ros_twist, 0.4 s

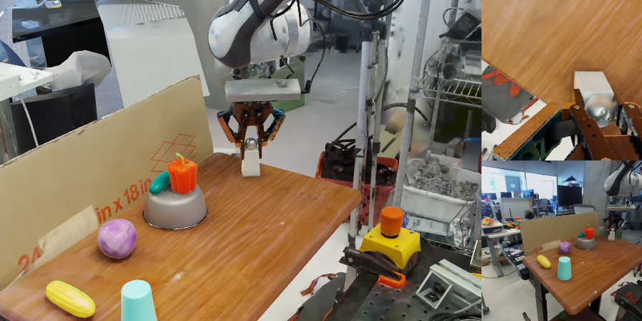R 648 -251 48, 0 0 -100, 74 67 0, 30. Camera 50 649 559, 51 -74 -44, -82 -57 0

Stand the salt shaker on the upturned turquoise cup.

twist: {linear: {x: -0.074, y: 0.116, z: 0.118}, angular: {x: -0.01, y: 0.01, z: 0.15}}
gripper: {position: 0.000}
